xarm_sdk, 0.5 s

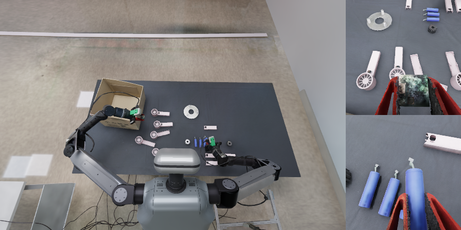R 325 -270 91, 68 19 -70, 25 -97 -2, 19. L 456 222 290, 4 -76 -64, -100 -5 -1, 27. Camera 73 28 1246, 39 -2 -92, -1 -100 2
right.set_servo_cartesian([324.8, -269.6, 90.7, -178.5, -45.2, 13.4])
right.set_gripper_position(163)
left.set_servo_cartesian([455.9, 221.6, 289.8, -179.3, -50.0, -87.6])
left.set_gripper_position(233)

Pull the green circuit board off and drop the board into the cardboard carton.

right.set_servo_cartesian([326.1, -301.3, 31.6, -179.1, -44.8, -2.8])
right.set_gripper_position(0)
left.set_servo_cartesian([519.2, 336.8, 302.7, -179.7, -51.7, -77.9])
left.set_gripper_position(0)
